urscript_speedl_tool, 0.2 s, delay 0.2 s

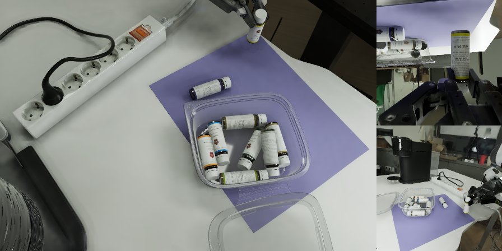R 127 467 461, 45 37 -82, 89 -7 46, 22. Camera 555, 0 89 46, 100 0 0

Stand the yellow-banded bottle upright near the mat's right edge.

speedl(in_tool([0.024, 0.006, 0.006, -0.03, -0.03, -0.06]), a=5)
rq_move(255)
